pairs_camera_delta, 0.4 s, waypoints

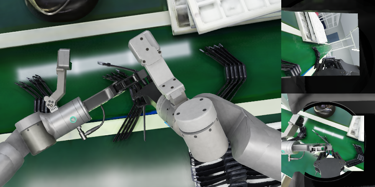R 9 -23 689, -32 -30 90, 84 -52 12, 24. L -1 -40 698, 86 -50 13, 12 -5 -99, 37. Camera 847, -7 -22 -97

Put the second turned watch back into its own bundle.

R: position x=+0 y=+0 z=+0 rotation rx=-0.1 ry=+0.0 rz=+0.1 grip=-24 | L: position x=+0 y=+0 z=+0 grip=-11
